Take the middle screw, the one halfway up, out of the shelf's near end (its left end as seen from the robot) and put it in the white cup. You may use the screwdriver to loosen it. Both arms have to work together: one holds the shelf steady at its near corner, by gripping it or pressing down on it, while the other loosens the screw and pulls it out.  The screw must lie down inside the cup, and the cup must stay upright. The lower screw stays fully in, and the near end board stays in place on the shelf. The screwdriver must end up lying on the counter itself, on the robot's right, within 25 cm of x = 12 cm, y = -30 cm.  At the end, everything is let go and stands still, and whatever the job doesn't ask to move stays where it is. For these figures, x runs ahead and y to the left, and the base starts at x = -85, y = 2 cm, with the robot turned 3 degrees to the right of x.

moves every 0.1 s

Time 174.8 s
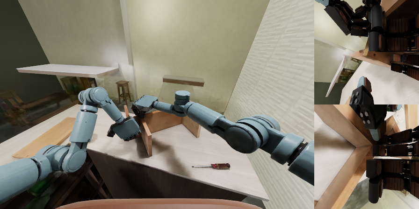C530 R472591379498600501553501416000e558547299 L450601367464512592566573517075e425580303 E500530

R500502499
R500502500
R501503500
R501503499
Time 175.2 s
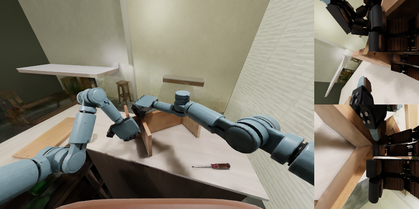C530 R472591379498600501554501416000e558547299 L450601367464512592567572517075e424581303 E500530

R500502499
R500502500
R501503500
R501503500
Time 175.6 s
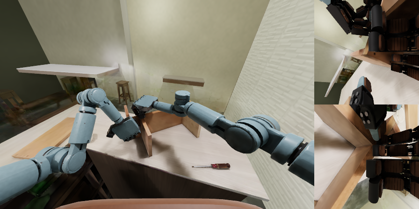C530 R472591379498600500554501416000e558547299 L450601367464512592567572517075e424582303 E500530

R501502499
R501502499 L501500499
R500502500 L502500497
R500502500 L501497496505498503511
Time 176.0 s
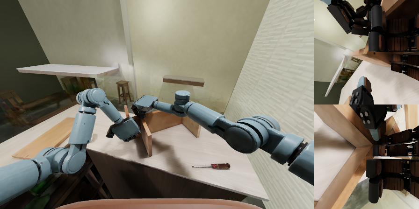C530 R472591379498600500554501416000e558547299 L450600366463510592566573519076e425582302 E500530

R501503500 L501493495510496506511
R501503499 L502492494511496507514
R501502499 L502492494511496507511
R501502500 L502492495510496506514
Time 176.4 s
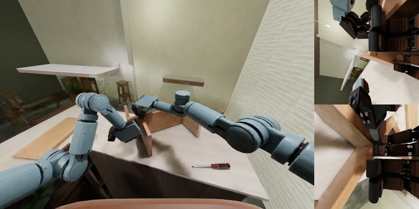C530 R472591379498600501553501415000e558547299 L450597364456492589557575535093e426587300 E500530

R500503500 L502491495509497506511
R500503500 L502491496506499505514
R501502499 L501490498503499504511e498494504
R501502499 L501489500503499504514e498491505
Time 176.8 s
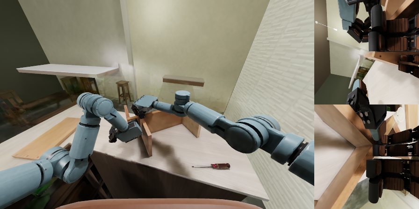C530 R472591379498600501553501416000e558547299 L451593363455481587551575542111e427587299 E500530

R500503499 L500489500503500504511
R500503500 L500495500
R501502500 L501500501500500500496
R501502499 L501502500
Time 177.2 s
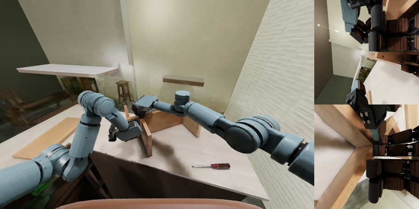C530 R472591379498600501554501416000e558547299 L451591363455479587548576543116e426585300 E500530

R501502499 L501502500499500500500
R501502500 L500502501
R500503500 L500501501499500499500
R500503500 L500502500
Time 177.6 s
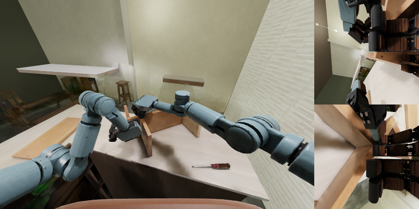C530 R472591379498600500554501416000e558547299 L451592363455480587549576542115e427585300 E500530

R501502499 L500502500499501500500
R501502499 L501502501
R501502500
R501503500
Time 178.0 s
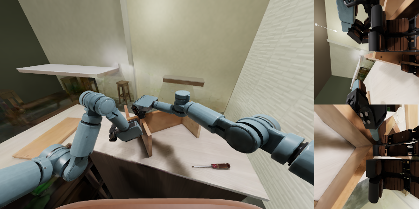C530 R472591379498600500553501415000e558547299 L451593363456481588549577541115e427585300 E500530

R500503499
R500502499
R501502500
R501503500
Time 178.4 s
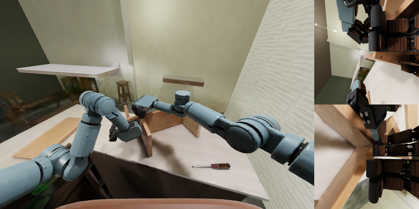C530 R472591379498600500553501415000e558547299 L451593363456481588549577541115e427585300 E500530

R501503500
R500502499
R500502499
R501502500
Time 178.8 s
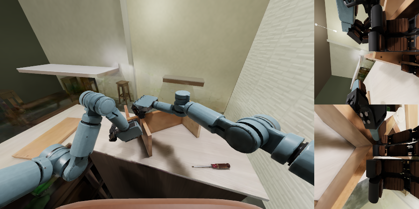C530 R472591379498600500553501416000e558547299 L451593363456481588549577541115e427585300 E500530

R501502500
R501503500 L498499501
R501503500 L496497501
R501502499 L497498502
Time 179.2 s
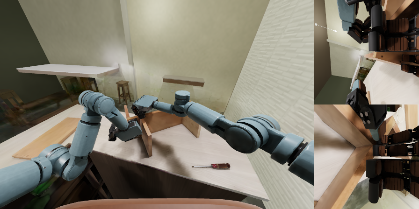C530 R472591379498600501553501416000e558547299 L450592363456481588549577541115e426585300 E500530

R500502499 L499500502
R500502500
R501503500 L499500501
R501503500 L499499502
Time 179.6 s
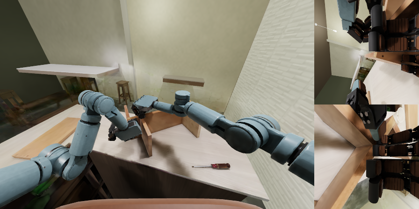C530 R472591379498600501554501416000e558547299 L450592364456481588549577541115e426585300 E500530

R500502499 L499500502
R501502499
R501502500
R501502500
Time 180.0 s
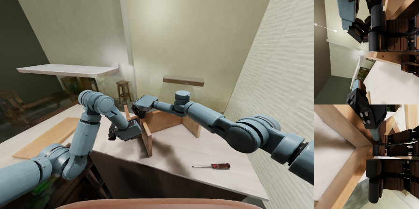C530 R472591379498600500553501415000e558547299 L450592364456481588549577541115e426584301 E500530

R500503499
R500503499
R501502500
R501502500
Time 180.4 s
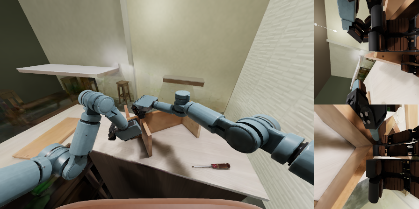C530 R472591379498600500553501415000e558547299 L450592364456481588549577541115e426584301 E500530

R500502500
R500502500
R501503499 L500500501
R501503499 L500501501499500500494
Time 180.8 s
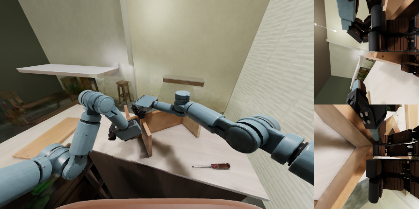C530 R472591379498600501553502416000e558547299 L450593364456482588549577541113e426584301 E500530

R500502499 L500503501498500499495
R501502500
R501503500 L500501500
R500502500 L500502501
